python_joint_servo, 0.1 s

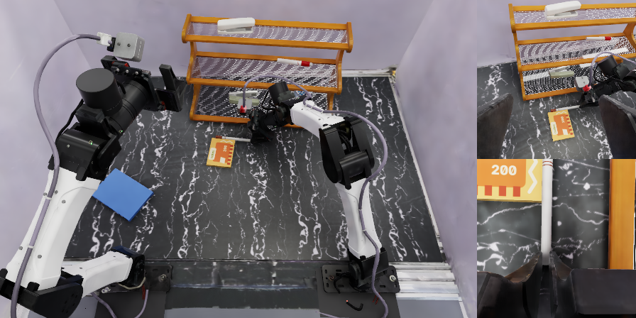R joints 22 134 102 -31 -42 -50, 450 -22 19, 6 74 -66, 99 -11 -3, 9. L joints -21 64 84 -27 -1 -7, 324 176 428, 93 -34 -11, -33 -94 12, 92. Camera -189 4 946, 52 2 -86, 1 -100 -2
right.servo_j([0.392, 2.346, 1.786, -0.535, -0.740, -0.868])
right.gripper.move(0.009)
left.servo_j([-0.366, 1.116, 1.464, -0.464, -0.017, -0.130])
left.gripper.move(0.092)

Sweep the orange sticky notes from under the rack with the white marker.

right.servo_j([0.394, 2.342, 1.780, -0.514, -0.744, -0.867])
right.gripper.move(0.000)
